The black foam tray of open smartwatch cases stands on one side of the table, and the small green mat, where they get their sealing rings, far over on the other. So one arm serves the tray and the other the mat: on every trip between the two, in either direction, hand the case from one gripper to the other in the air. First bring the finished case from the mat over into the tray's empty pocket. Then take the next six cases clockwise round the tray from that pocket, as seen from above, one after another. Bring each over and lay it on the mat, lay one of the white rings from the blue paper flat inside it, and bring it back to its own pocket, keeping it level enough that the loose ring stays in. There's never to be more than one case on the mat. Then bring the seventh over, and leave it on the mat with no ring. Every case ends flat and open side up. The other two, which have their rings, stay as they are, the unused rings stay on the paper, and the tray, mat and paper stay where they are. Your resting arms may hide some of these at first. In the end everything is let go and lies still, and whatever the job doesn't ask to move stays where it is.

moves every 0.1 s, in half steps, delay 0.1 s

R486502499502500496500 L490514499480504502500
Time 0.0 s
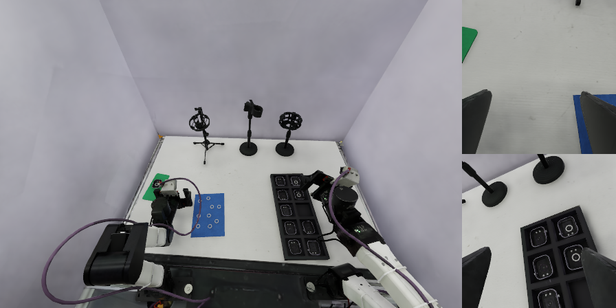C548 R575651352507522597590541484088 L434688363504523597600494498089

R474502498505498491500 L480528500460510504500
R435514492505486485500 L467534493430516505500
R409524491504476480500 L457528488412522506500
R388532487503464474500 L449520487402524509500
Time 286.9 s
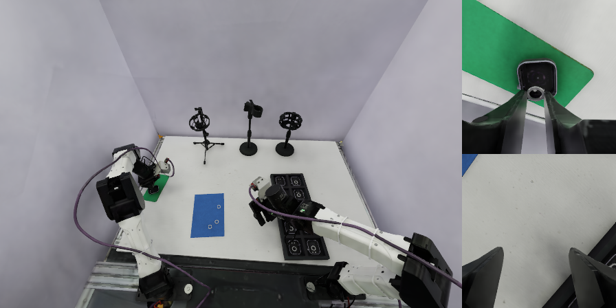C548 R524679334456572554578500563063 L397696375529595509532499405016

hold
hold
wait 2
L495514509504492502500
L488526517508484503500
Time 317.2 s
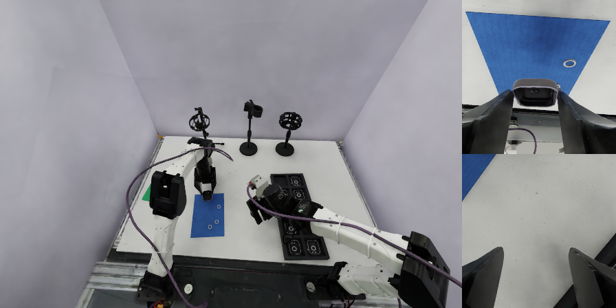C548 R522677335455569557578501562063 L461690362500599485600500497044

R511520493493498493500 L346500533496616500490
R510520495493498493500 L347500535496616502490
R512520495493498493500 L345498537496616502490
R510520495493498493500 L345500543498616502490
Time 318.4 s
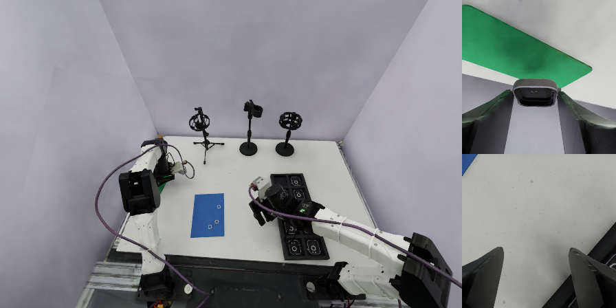C548 R524679334456572554578500563063 L399695379485599498536504407044

L491550489494508499490
L496544482490506499490
L496530484492506499490
L496522484492504499490
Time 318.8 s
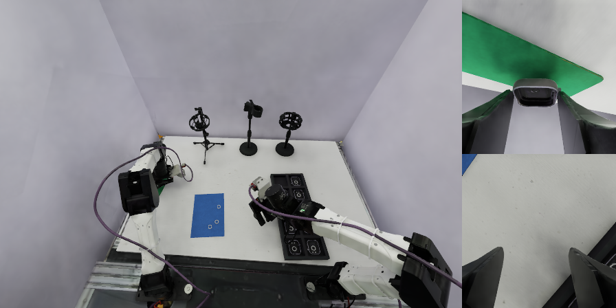C548 R524679334456572554578500563063 L399701378485599496534501406044

L497516486494504499490
L497514486494504499490
L497512486494504499490
L497512486494504499490
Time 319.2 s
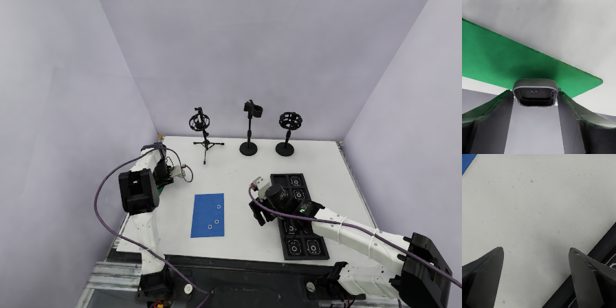C548 R524679334456572554578500563063 L399701378485599496534501406044

L497512486494504499490
L497512486494504499490
L497510488
L495506492
L496502496
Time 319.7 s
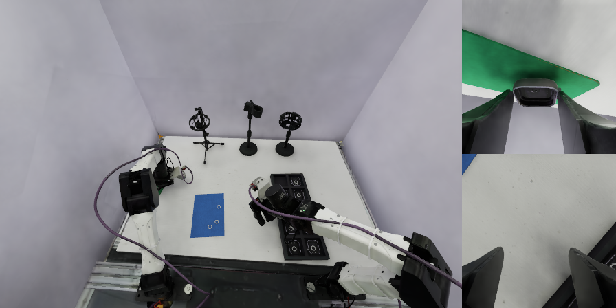C548 R524679334456572554578500563063 L399703376486599494532499405044

L496500498
L496500498
hold
hold
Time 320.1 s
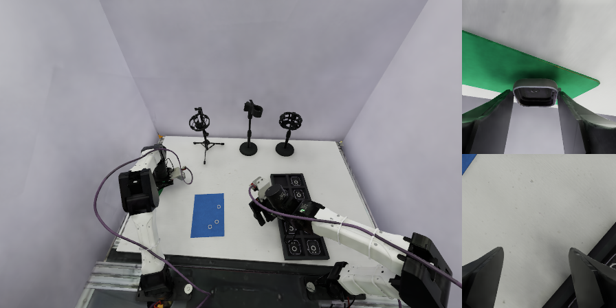C548 R524679334456572554578500563063 L399703376486599493532498405044

hold
hold
hold
L500500500500500500528
L500500500500500500528
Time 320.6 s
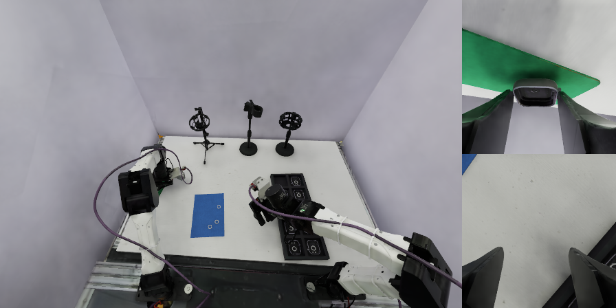C548 R524679334456572554578500563063 L398703376486599493532498405044

L500500500500500500527
hold
hold
hold
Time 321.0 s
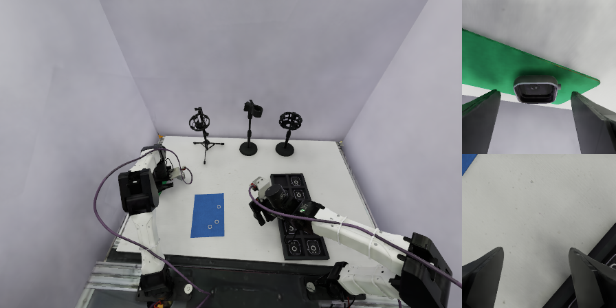C548 R524679334456572554578500563063 L398703376486599493532498405070

hold
L500472500502500502500
L502444500
L502430498
L502418498502500500500
L524406494503498488500
L547394489504498476500
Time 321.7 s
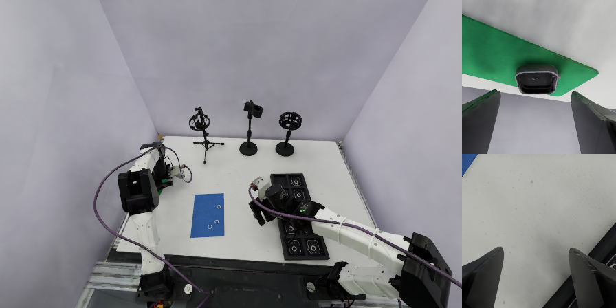C548 R524679334456572554578500563063 L398698376486599493532498405070

L592392493518498452500
L634396495527498429500
L639406487530498431500
L631416481528498437500
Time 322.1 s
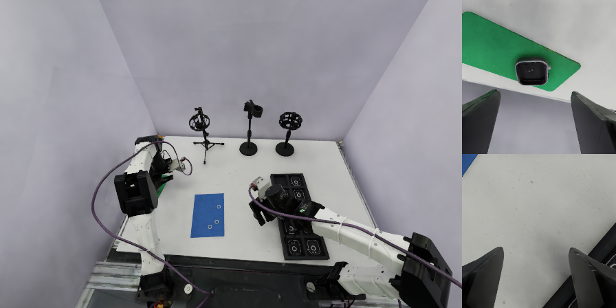C548 R524679334456572554578500563063 L409687376508600501532498405070

L596440475516498460500
L570462479510500477500
L549474491507500487500
L538478498507500491500
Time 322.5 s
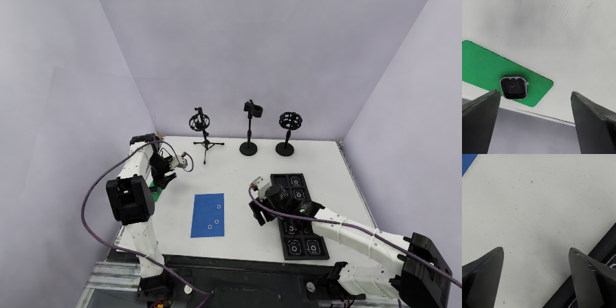C548 R524679334456572554578500563063 L417683371521598502533496406070

L529472505511500491500
L527470507511500493500
L527468505511500493500
L525468506511500493500
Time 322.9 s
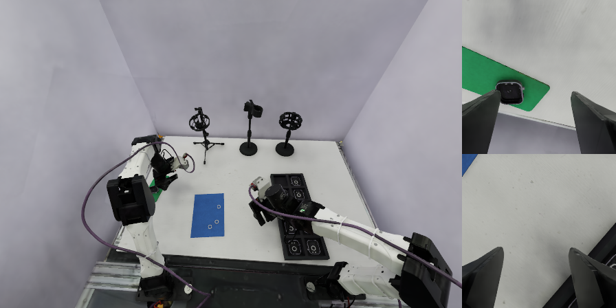C548 R524679334456572554578500563063 L418683371521598503533495406070

L523470506509500493500
L516478504508500495500
L510494503
L502502502
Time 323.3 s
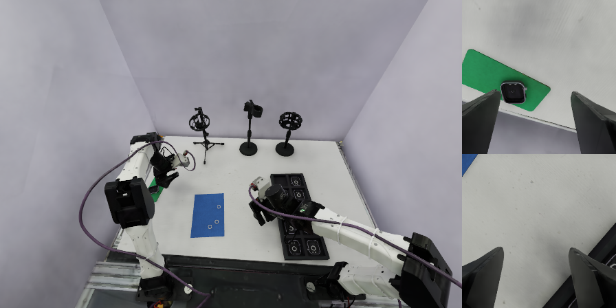C548 R524679334456572554578500563063 L421679371524597508532499405070

L500506500
L498506500
L498506500
L498504500
L498504498
L498504498
L498504498
hold
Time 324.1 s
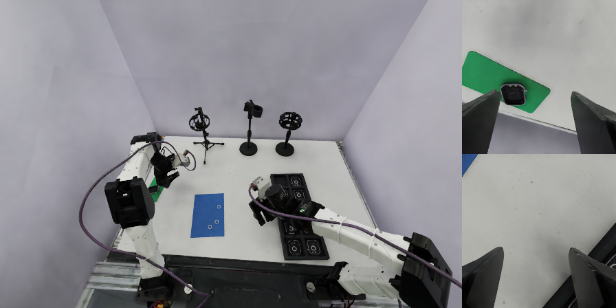C548 R524679334456572554578500563063 L421679372524597508533499405070

hold
hold
hold
hold
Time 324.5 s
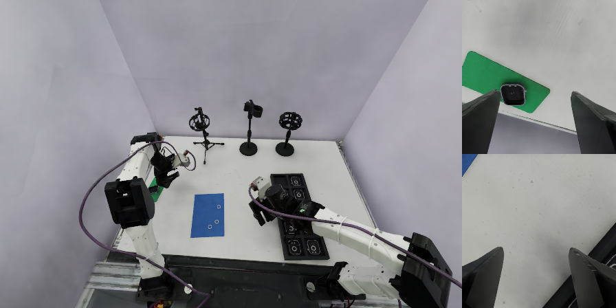C548 R524679334456572554578500563063 L421679372524597508533499406070

hold
hold
hold
hold
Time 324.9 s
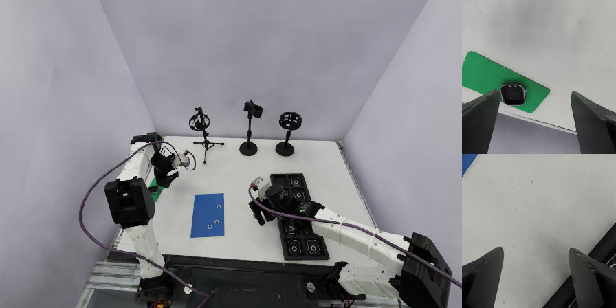C548 R524679334456572554578500563063 L421679372524597508533499406070

hold
hold
hold
hold
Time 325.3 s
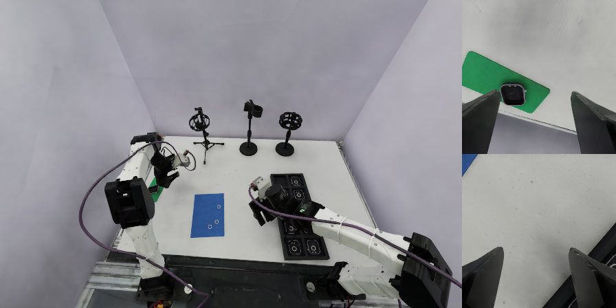C548 R524679334456572554578500563063 L421679372524597508533499406070

done
